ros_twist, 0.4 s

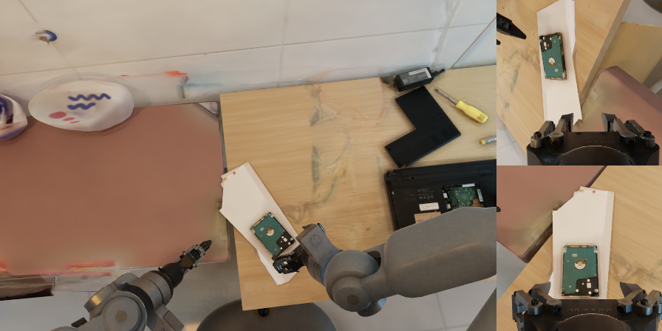R 295 -71 97, 35 24 -90, 56 -83 0, 93. L 305 127 91, 46 -46 -76, -36 69 -63, 39. Camera 186 36 1085, 29 -3 -96, -12 -99 0

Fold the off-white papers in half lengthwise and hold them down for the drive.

finished: true
